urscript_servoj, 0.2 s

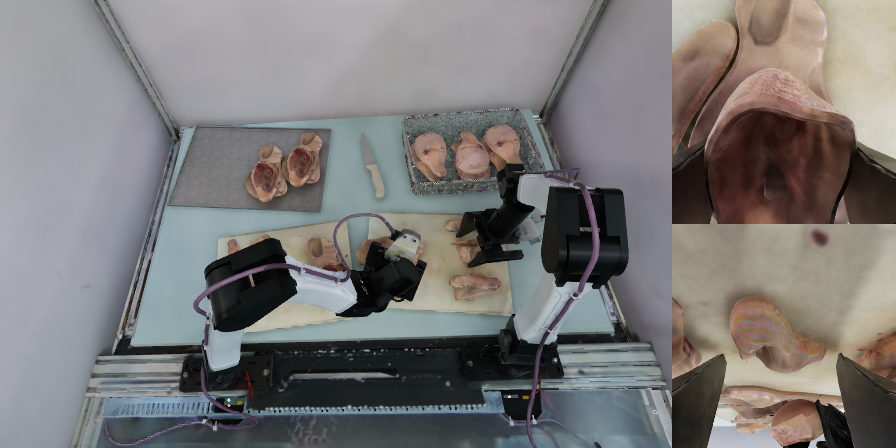R joints -6 101 57 -49 -11 76, 273 -267 25, -3 20 -98, -99 -14 0, 81. L joints -71 111 54 13 -34 -26, 221 -83 28, 73 -38 -56, -48 -88 -3, 76. Camera -200 16 931, 53 4 -85, -2 -100 -6
servoj([-0.0975, 1.7654, 0.9872, -0.8589, -0.1991, 1.3193]) # right
rq_move(7) # right
servoj([-1.2398, 1.9409, 0.9439, 0.2248, -0.5986, -0.4581]) # left
rq_move(23) # left

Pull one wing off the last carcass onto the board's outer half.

servoj([-0.0983, 1.7672, 0.9868, -0.8585, -0.2093, 1.3129]) # right
rq_move(0) # right
servoj([-1.2408, 1.9517, 0.9327, 0.1578, -0.5943, -0.4645]) # left
rq_move(90) # left
